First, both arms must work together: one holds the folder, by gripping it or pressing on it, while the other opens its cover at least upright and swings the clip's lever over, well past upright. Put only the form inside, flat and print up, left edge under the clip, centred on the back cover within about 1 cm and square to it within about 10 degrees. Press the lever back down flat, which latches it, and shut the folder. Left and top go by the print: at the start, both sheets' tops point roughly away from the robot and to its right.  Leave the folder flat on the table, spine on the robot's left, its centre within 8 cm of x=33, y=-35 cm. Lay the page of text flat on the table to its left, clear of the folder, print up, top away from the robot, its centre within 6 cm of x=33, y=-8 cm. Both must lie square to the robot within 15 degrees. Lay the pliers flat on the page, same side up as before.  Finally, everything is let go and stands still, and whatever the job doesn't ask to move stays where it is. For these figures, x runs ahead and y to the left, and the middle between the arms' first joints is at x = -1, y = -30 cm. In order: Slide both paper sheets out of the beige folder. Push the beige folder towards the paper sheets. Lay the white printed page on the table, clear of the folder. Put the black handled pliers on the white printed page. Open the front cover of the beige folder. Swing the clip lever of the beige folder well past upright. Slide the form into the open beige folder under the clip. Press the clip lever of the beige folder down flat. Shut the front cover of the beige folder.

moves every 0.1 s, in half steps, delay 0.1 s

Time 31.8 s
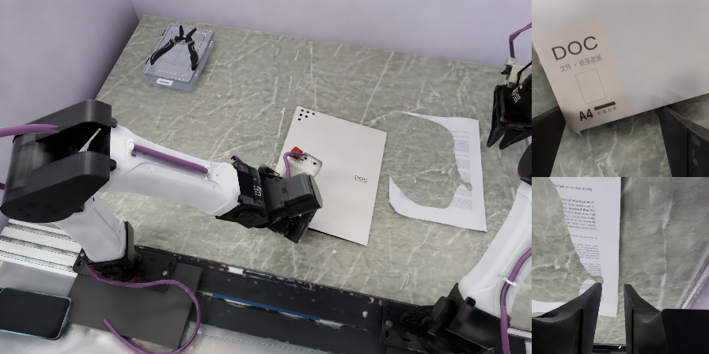C562 R627663357500600505598501478024 L507677320528583548584502446088

L505498503
L504498501
L504498501
L504498501
L504498501
L504498501
hold
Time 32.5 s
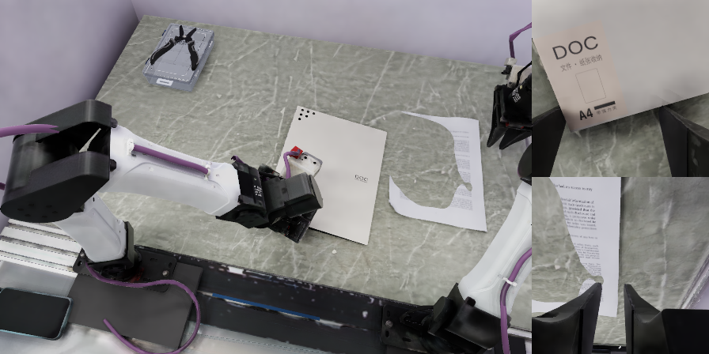C562 R627663357500600505598501478024 L508676320529583548584502446088

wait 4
L494472493
L487442489
L503432487498510500495
L514430489498520500495
L535456492499534504488
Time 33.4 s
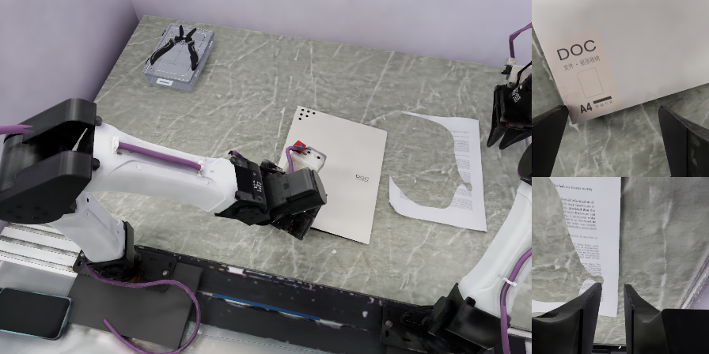C562 R627663357500600505598501478024 L511669320532581549584499446086

L545486489496546511491
L556504487497558513486
L565514487495562514491
L571510489496564511486
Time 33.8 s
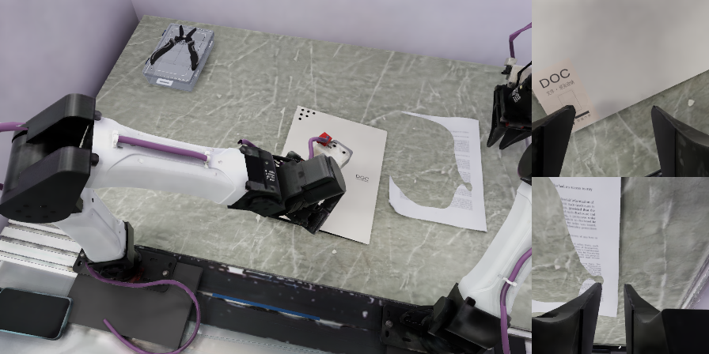C562 R627663357501600505598501478024 L522665320541581543571500430068

L577502494496564507491
L583496497497566503486
L581498495497566503491
L579500496497566503485
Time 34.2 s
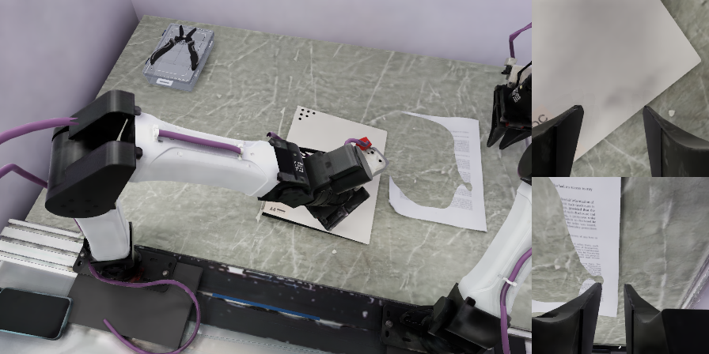C562 R627663357501600505598501478024 L534664320549581532554501416055

L581502493497568505491
L578502492495568505486
L572504491496568507491
L565506489494568508485
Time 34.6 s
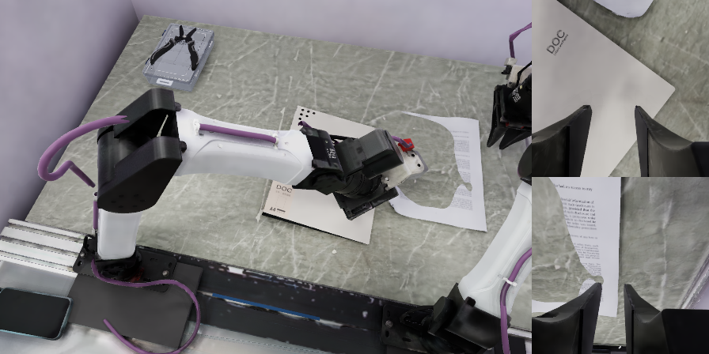C562 R627663357501600505598501478024 L551663322558580518527502404037

L559508488494568510491
L558510486494568510486
L554510485492568510491
L527514483493554512493
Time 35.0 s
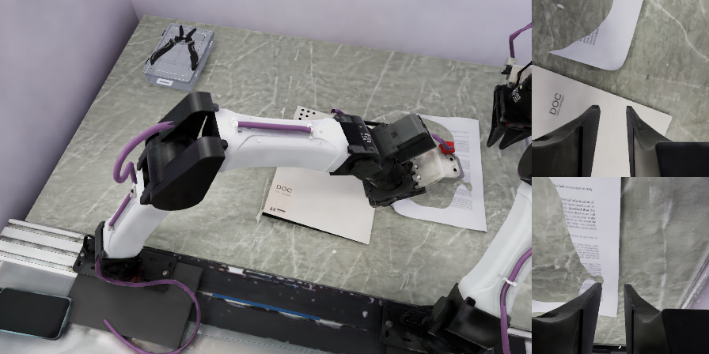C562 R627663357501600505598501478024 L564662323561579506504504400023

L514522480491544512500
L503530477491534514500
L511528479490530511500
L504524481490522511500
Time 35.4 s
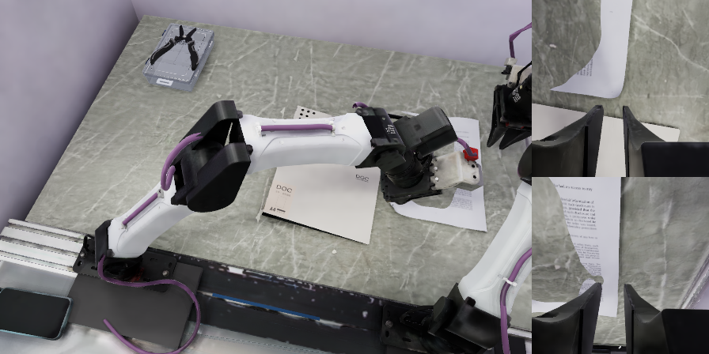C562 R627663357501600505598501478024 L573663323560580496487505401020

L496526476488518511500
L492524475488514509500
L496522474489514507500
L498524474489512507500
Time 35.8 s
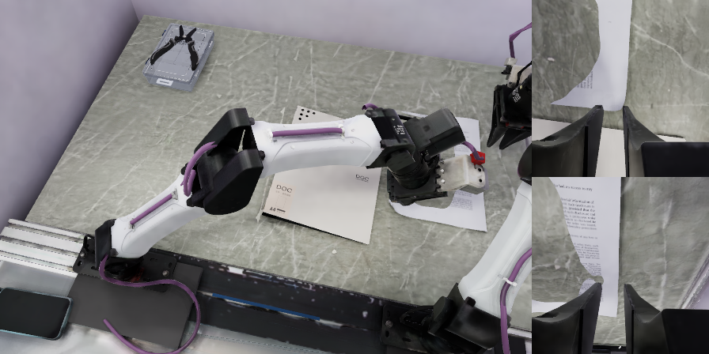C562 R627663357501600505598501478024 L575665323559581494484504401020

L500522473489512507500
L502520473489512507500
L500520473489512507500
L496518472489512507500
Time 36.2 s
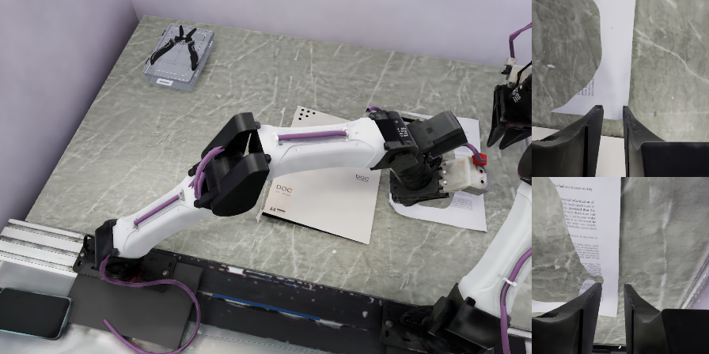C562 R627663357501600505598501478024 L577667324559581494484504401020

L489516472489512507500
L485514471489512507500
L485510473489512507500
L485510473489512507500
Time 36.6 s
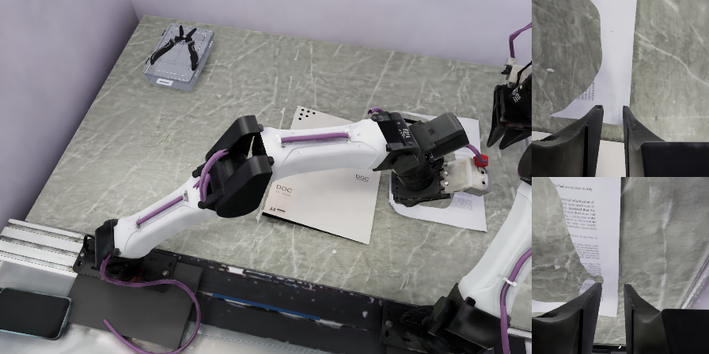C562 R627663357501600505598501478024 L577668324558581494484504401020

L485510473489512507500
L488508474491510504500
L492506481493508504500
L495506487497504503500
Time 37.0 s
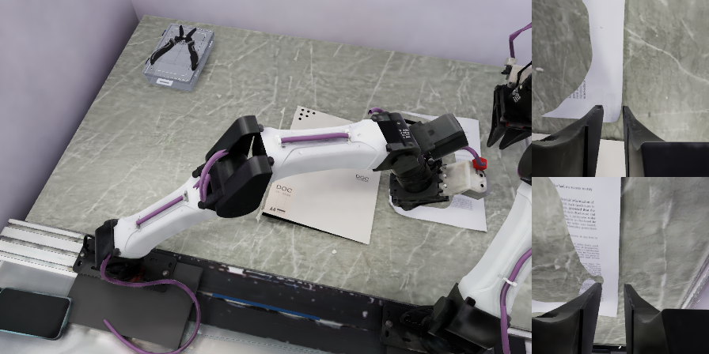C562 R627663357501600505598501478024 L576668322557582490481501402020

L494506493
L498504499
L499504502
L499504504
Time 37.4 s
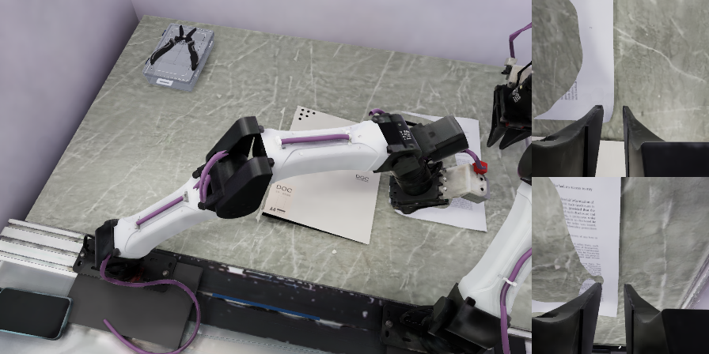C562 R627663357501600505598501478024 L576669320556582487479499402020

L499504504
L499504504
L499502504
L499502504
L499502502
L499504502
hold
L501512504
L501522504
L503530503500500500507
L505536505500500500507
L507528504501500498506
L509516502501500496490
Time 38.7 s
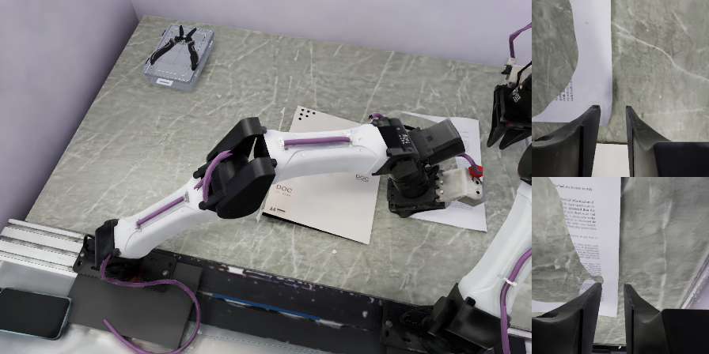C562 R627663357501600505598501478024 L575672320554583487479498402026

L509506502501500496490
L511496504501500496492
L513492503503500493500
L513492503
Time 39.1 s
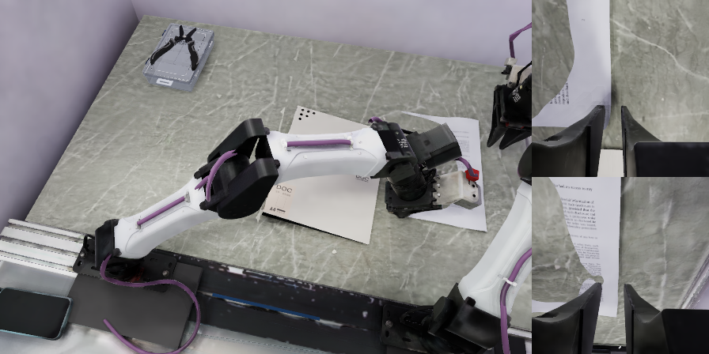C562 R627663357501600505598501478024 L575675320554583487479498402017

L511490504
L507494503
L502496501
L500502500
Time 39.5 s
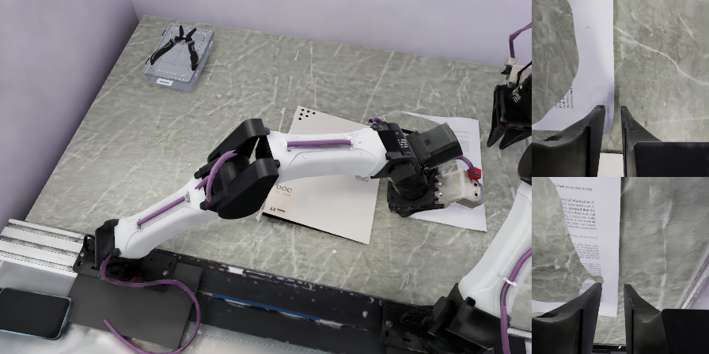C562 R627663357501600505598501478024 L577674320556582487479499402017

L498508500
L496514501
L496518501
L496520499
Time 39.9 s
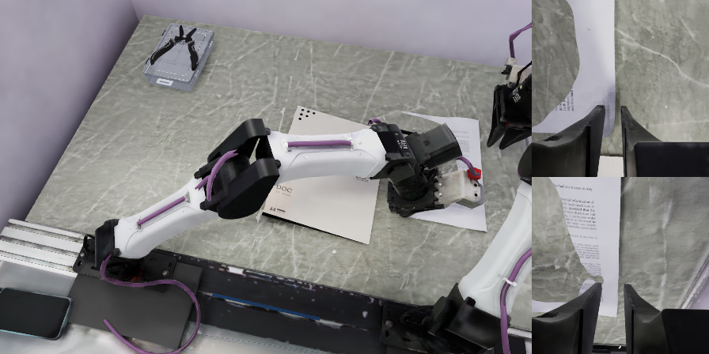C562 R627663357501600505598501478024 L577675320556582487479499402017

L498520499
L498516500
L498510500
L498504500
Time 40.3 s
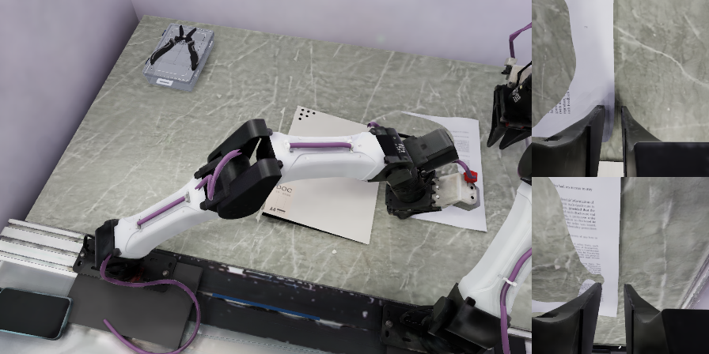C562 R627663357501600505598501478024 L577677320557582487479499402017

L496506501
L496506501
L494506499
L496506499
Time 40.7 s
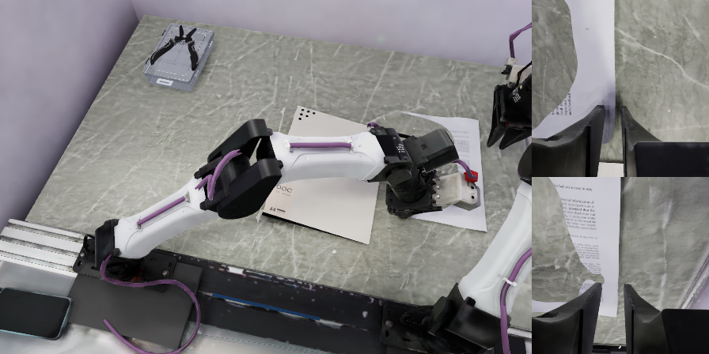C562 R627663357501600505598501478024 L577677320557581488479500402017

L496506499
hold
hold
hold
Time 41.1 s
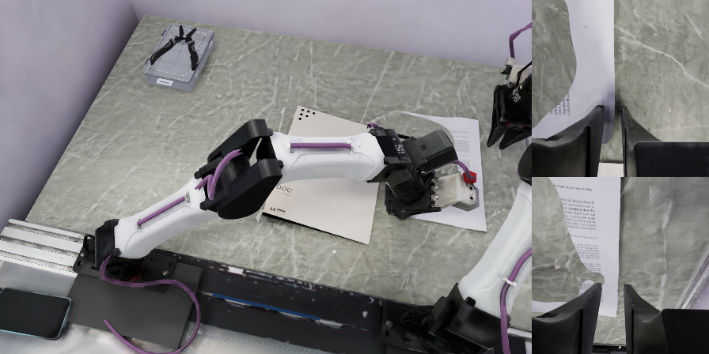C562 R627663357501600505598501478024 L577678320556582488479500402017

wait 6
L498500500499500502484
L498500500499500502484
L498500500499500502490
L500498498500500500492
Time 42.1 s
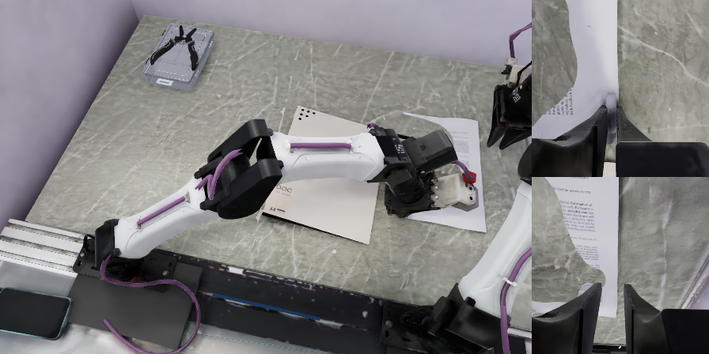C562 R627663357501600505598501478024 L576678320556582488479499402008

L502498500500500500492
L502498500500500500492
L492482502500514500492
L482468500500528498492
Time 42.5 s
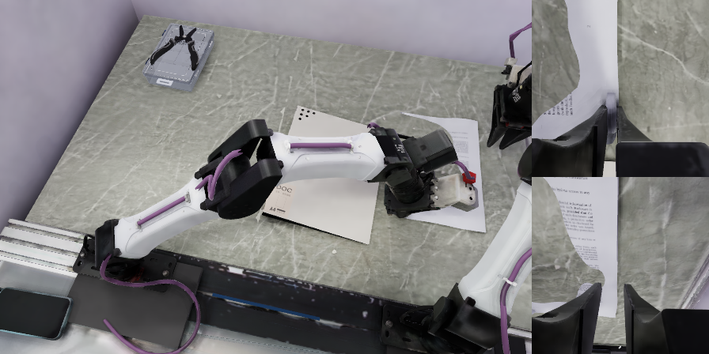C562 R627663357501600505598501478024 L576678320555582488479499402008

L473454498500540498492
L467442500497546497492
L466424504497550495492
L464412504496552493492
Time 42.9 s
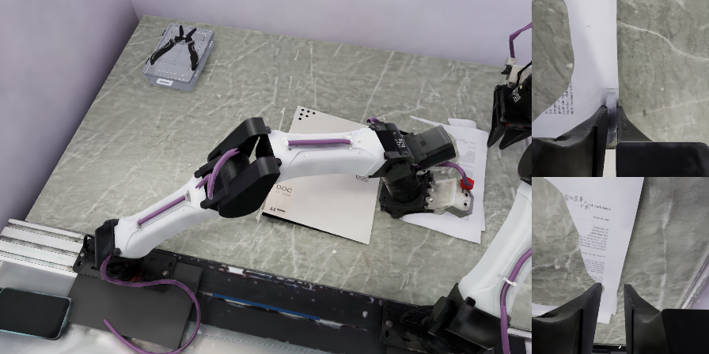C562 R627663357501600505598501478024 L572676320550584479464499407008

L475424500496540493492
L480450494495526495492
L483474490493514497492
L488484491493508497492
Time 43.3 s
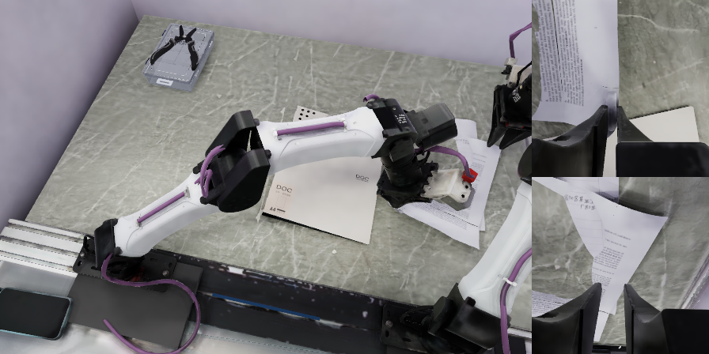C562 R627663357501600505598501478024 L570668321548583472449500414009

L492484494493506497492
L494484493493504497492
L493484496495502497492
L496484501
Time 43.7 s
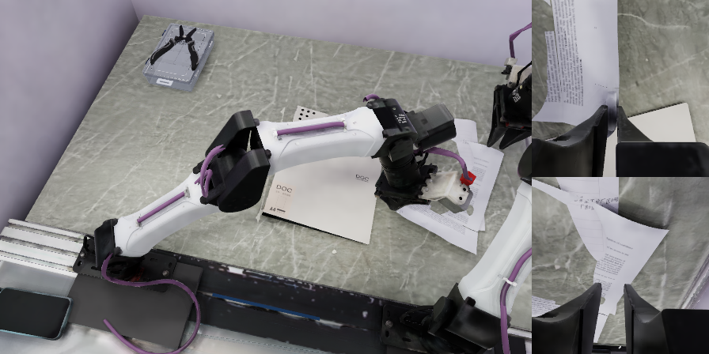C562 R627663357501600505598501478024 L569668319547583468446498416009

L499484502
L508476506501500494492
L509476504503500493492
L509482502503500493492
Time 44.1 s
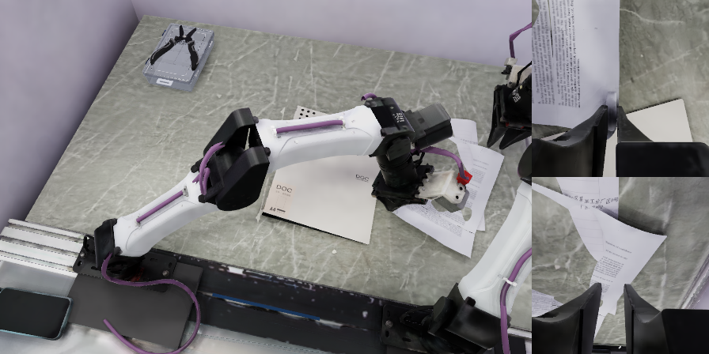C562 R627663357501600505598501478024 L568668320546582467446496416009

L509484502
L509488502
L504498501
L502508500
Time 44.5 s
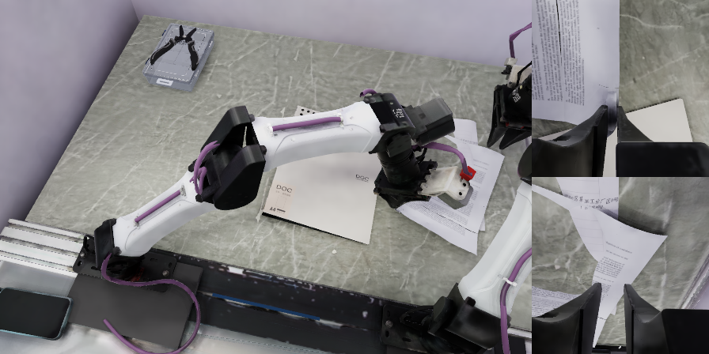C562 R627663357501600505598501478024 L569665320548581468446499416009

L500510500
L500510500
L498510499
L498510499
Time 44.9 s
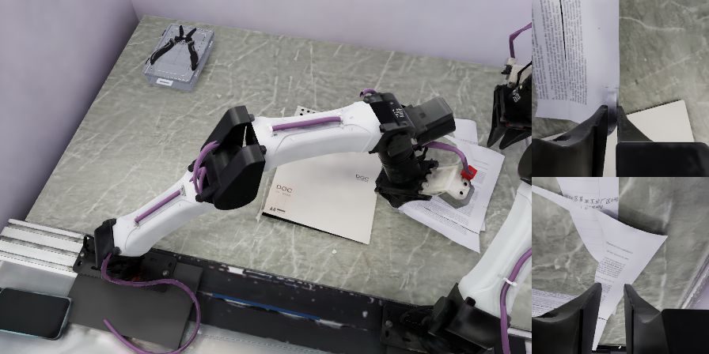C562 R627663357501600505598501478024 L569665320549581468446499416009

L498510499
L498510499
L498510499
L498510499
L468510503
L438508506
L412502510
L445470519502500491492
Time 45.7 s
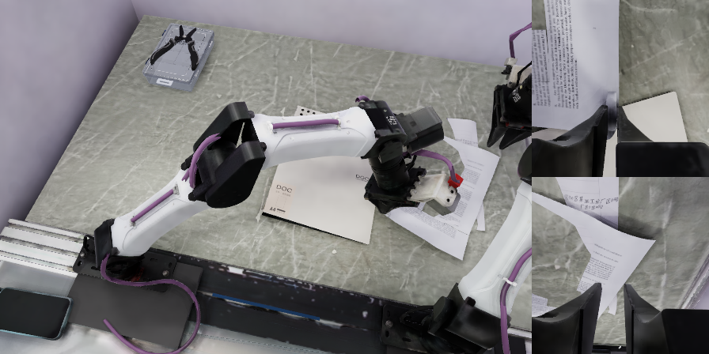C562 R627663357501600505598501478024 L558672318541584466446492416009

L459452528506500482492
L457460527504500483492
L428482515502502489492
L444486513500502492492
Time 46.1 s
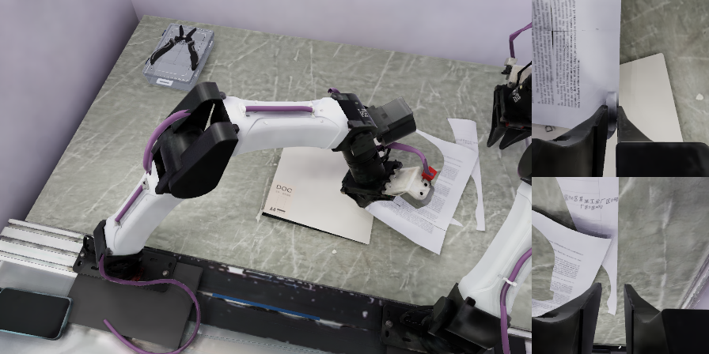C562 R627663357501600505598501478024 L551668321545583468447496415009

L446482515500502492492
L446480515502504489492
L425486512500504492492
L441484510499504494492
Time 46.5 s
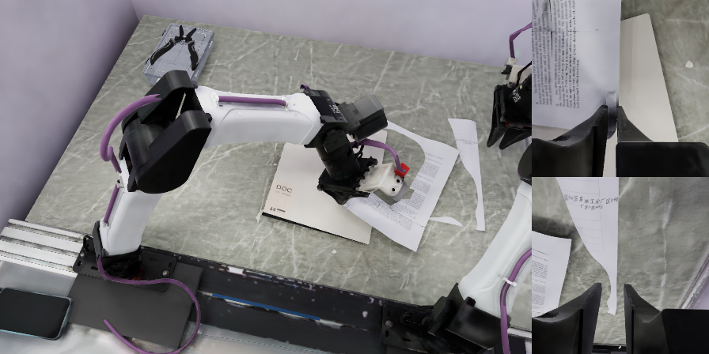C562 R627663357501600505598501478024 L540667323546583469447497415009

L444484513500498492492
L442488514500494492492
L416500510497490497492
L439494510497492497492
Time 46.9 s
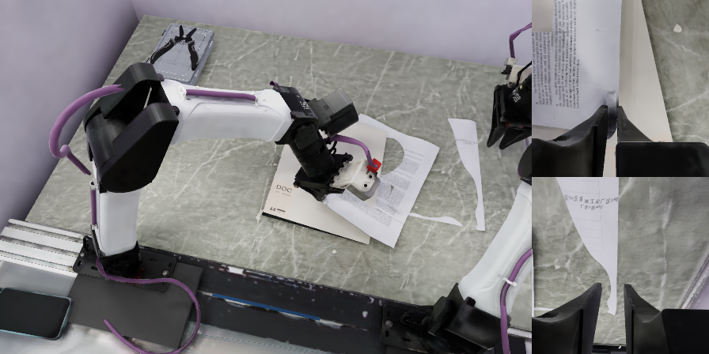C562 R627663357501600505598501478024 L528667324547583470449498414009

L444490515499490494492
L442494514500490492492
L418502511499488496492
L437498511499490496492
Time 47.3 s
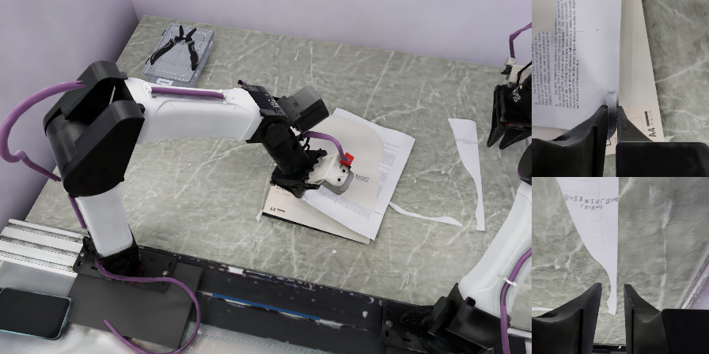C562 R627663357501600505598501478024 L515667327549583474456498410009

L444496513499490494492
L439500512499490494492
L418506511497488497492
L436502509498490499492
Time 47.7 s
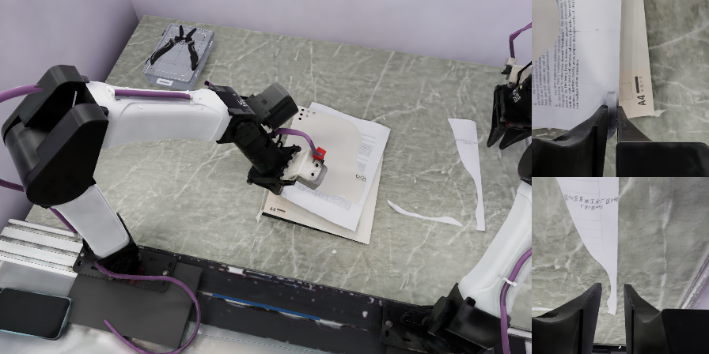C562 R627663357501600505598501478024 L506667329552582477461499408009

L441498510497492497492
L434502507498492499492
L411510507494490499492
L429508502496492501492
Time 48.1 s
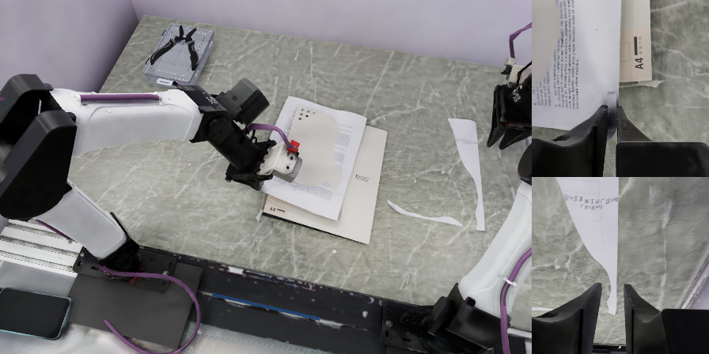C562 R627663357501600505598501478024 L494667332555582483469501405009

L430506498494492499492
L429508494492494502492
L409512497490490502492
L427508495490492502492
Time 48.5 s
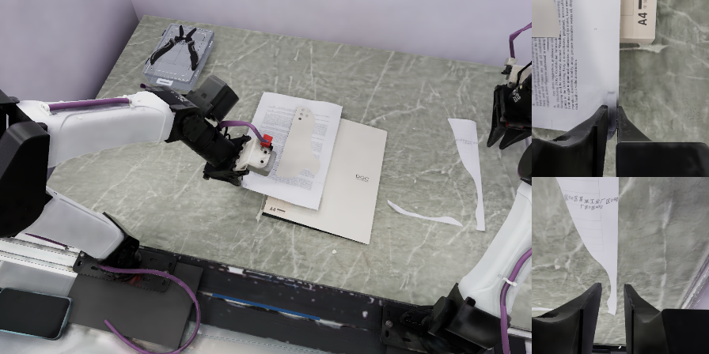C562 R627663357501600505598501478024 L485667335557581488475503403009

L427510488490494502492
L425512485490494500492
L413516488490492500492
L407522487490496500492
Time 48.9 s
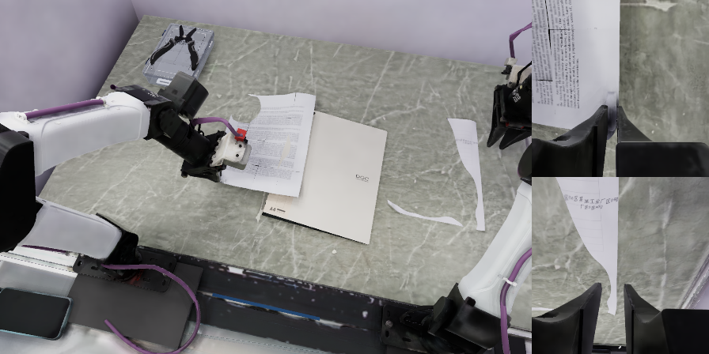C562 R627663357501600505598501478024 L473667337557582493483503402009

L411528482490502500492
L437526476487508499492
L444526470487510499492
L452526470487512497492
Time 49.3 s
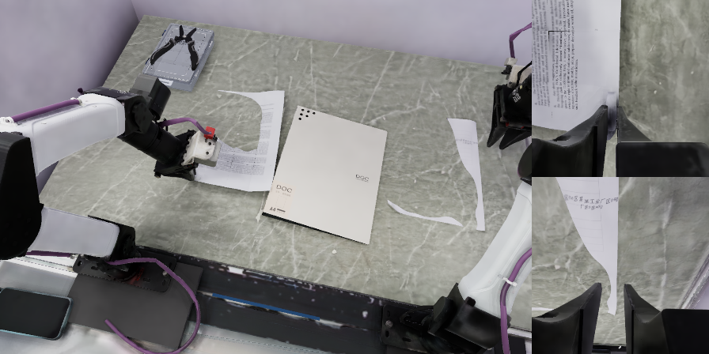C562 R627663357501600505598501478024 L460670339557582496487504401009

L452530470485508497492
L466526467485508497492
L476522467485508497492
L480518468486508495492
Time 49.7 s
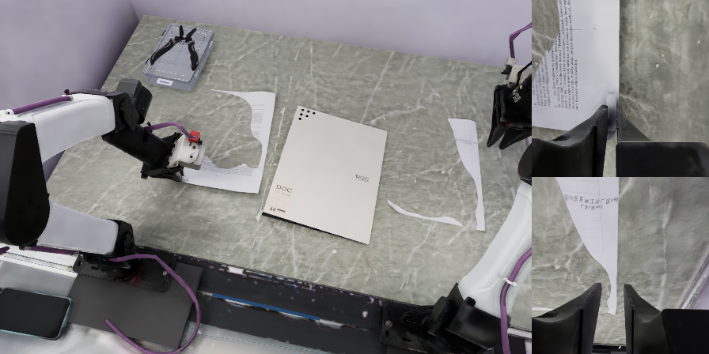C562 R627663357501600505598501478024 L453672340557582496485505401009

L477518471485504495492
L478518468483504496492
L484516469483504496492
L488514468483504496492
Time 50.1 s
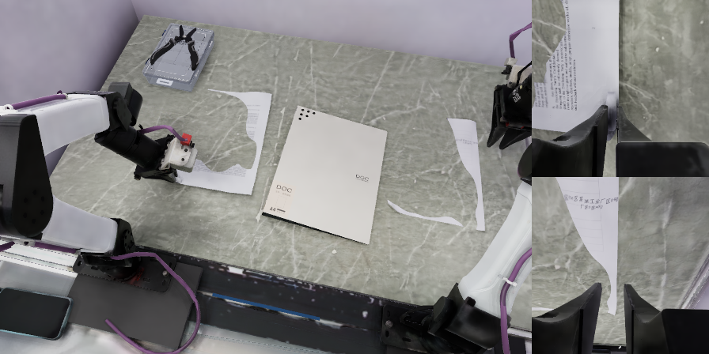C562 R627663357501600505598501478024 L449674340557582496484506401009

L486514468483502496492
L486514468483502496492
L490512467483500496492
L497510468483502496492
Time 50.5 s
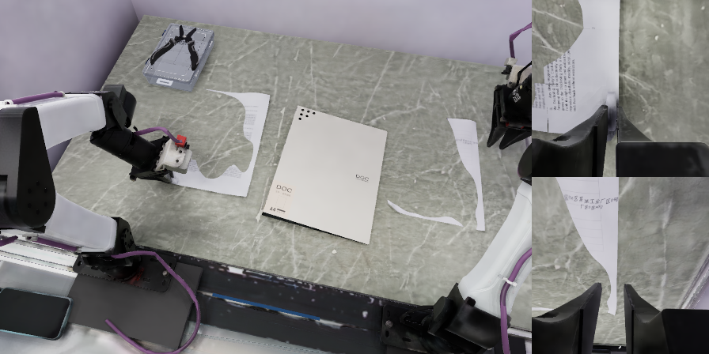C562 R627663357501600505598501478024 L446675340557582496483506402009

L500508467483500496492
L502508467483500496492
L502508467483500496492
L502506467481500496492
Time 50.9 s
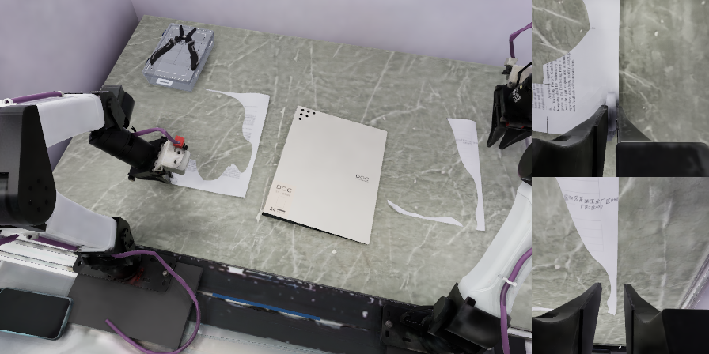C562 R627663357501600505598501478024 L446675340557582495483507402009

L503506470483500498492
L505502476487498497492
L505498486493498497492
L503498493
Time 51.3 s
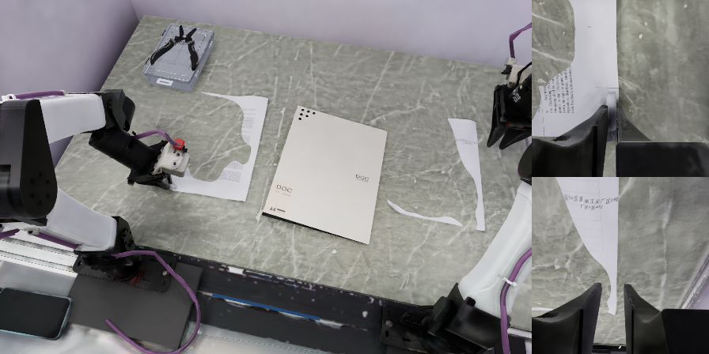C562 R627663357501600505598501478024 L446676336558581490483500402009

hold
hold
hold
hold
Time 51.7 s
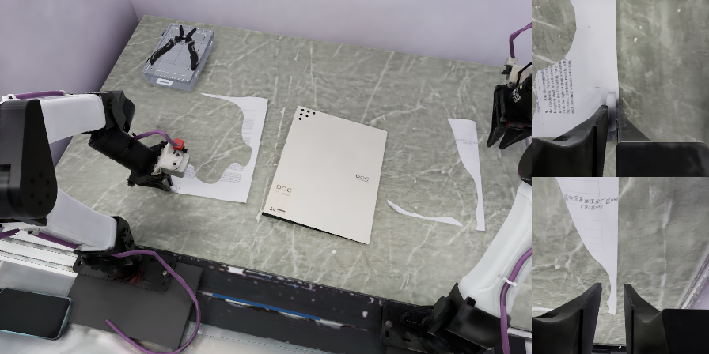C562 R627663357501600505598501478024 L446676336558581489483499402009

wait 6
L501500504502500500514
L501500504502500500510
L501500504502500500509
hold
hold
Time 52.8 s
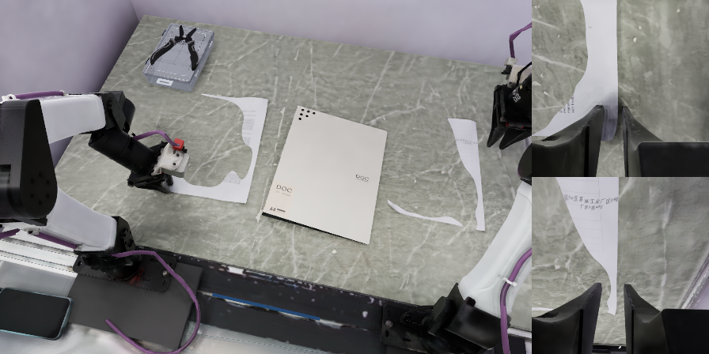C562 R627663357501600505598501478024 L446676336558581489483499401018

hold
hold
hold
L500462500
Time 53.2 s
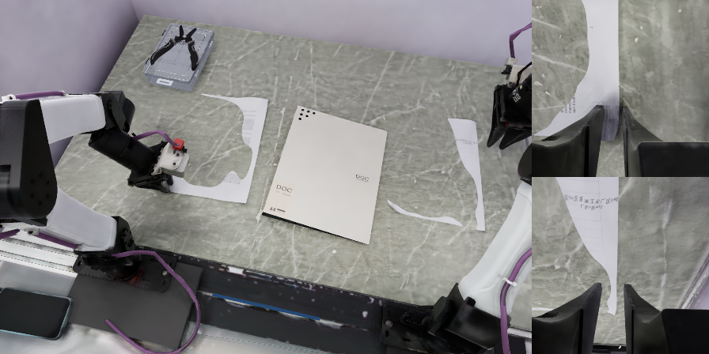C562 R627663357501600505598501478024 L446676336558581490483500401018

L500422500
L499400515500494500504
L500394533498486500500
L497424550493472497515
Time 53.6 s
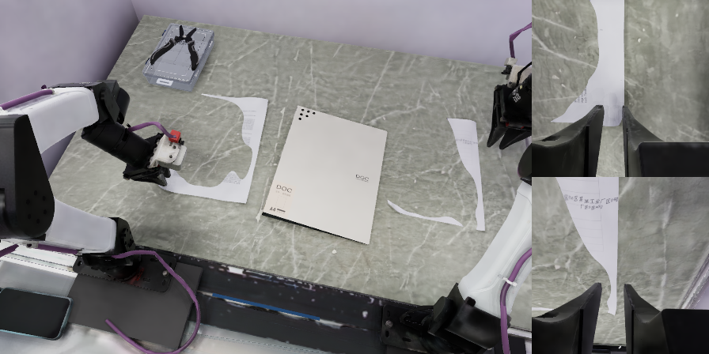C562 R627663357501600505598501478024 L446667338558581493484504401020

L498452562489460496512
L498472552489466496509
L498478568493462496512
L498478587497458497512
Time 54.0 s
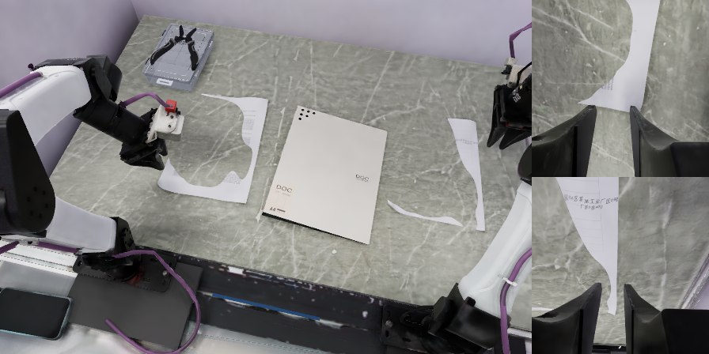C562 R627663357501600505598501478024 L446660345560580499498500400034

L497478583501462498509
L498476595503458497512
L497476601505456497511
L496478589505462497509
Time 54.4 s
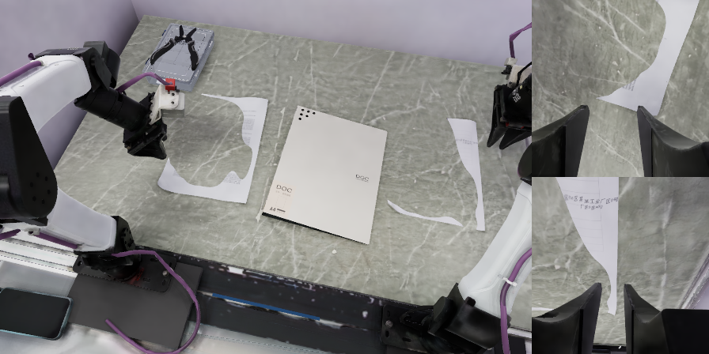C562 R627663357501600505598501478024 L445659353560580508516498401051

L497476601507460496513
L496474606505456497512
L496474596506462499508
L496474606508460500512
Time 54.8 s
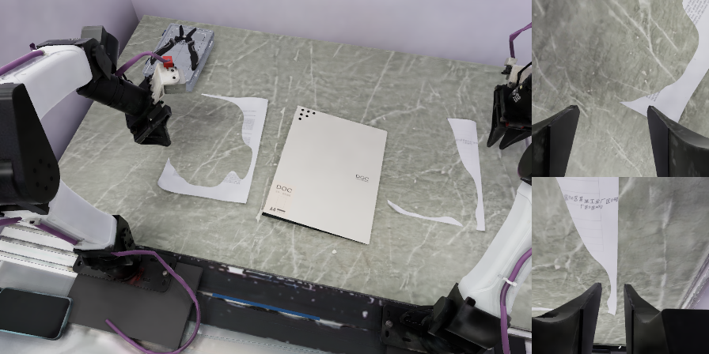C562 R627663357501600505598501478024 L445657364559578518534496406066

L495474608509456502511
L494478596507462504509
L492478607507458504512
L491476611507456504512
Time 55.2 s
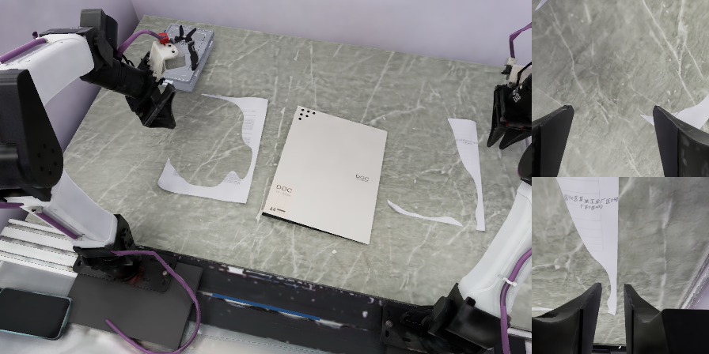C562 R627663357501600505598501478024 L445655374557577529551495414078

L491478603509462504508
L491482611512462505500
L492484615512460507500
L492486621512460507500
